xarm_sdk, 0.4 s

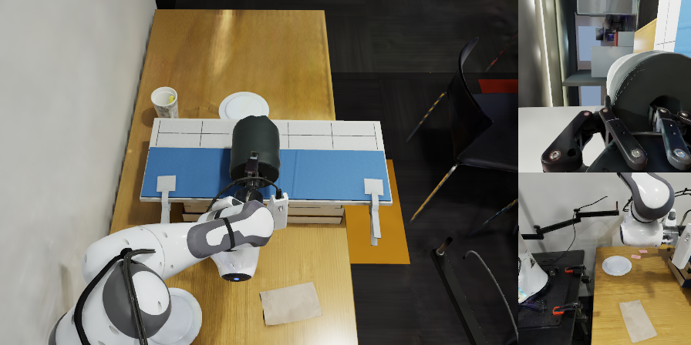R 726 -13 312, 99 -13 -4, -4 0 -100, 47. Camera -24 -15 1369, 56 -1 -83, -1 -100 0
arm.set_servo_cartesian([725.6, -12.7, 311.6, -92.4, -0.4, -97.7])
arm.set_gripper_position(459)

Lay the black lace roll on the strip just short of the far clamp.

arm.set_servo_cartesian([728.2, -131.0, 323.3, -90.4, -0.2, -100.2])
arm.set_gripper_position(74)
